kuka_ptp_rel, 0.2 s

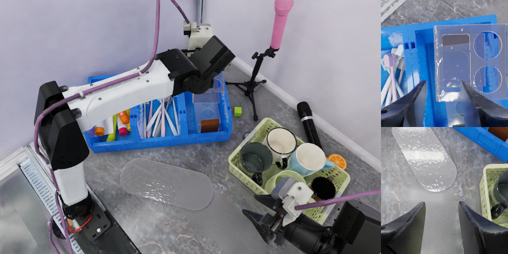R joints 22 95 80 -35 -61 -46, 308 -26 224, -6 93 -37, 100 5 -2, 38. L joints -9 109 100 -43 -41 -42, 479 322 199, 55 58 -60, 72 -69 1, 36. Camera 145 -3 767, 32 33 -89, 73 -69 0

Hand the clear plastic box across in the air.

R: PTP_REL {A1 0.63, A2 2.52, A3 3.01, A4 -3.22, A5 -0.62, A6 -2.50}
R: GRIP(36.1)
L: PTP_REL {A1 -0.02, A2 -0.15, A3 -0.13, A4 0.01, A5 -0.01, A6 -0.02}
L: GRIP(35.7)
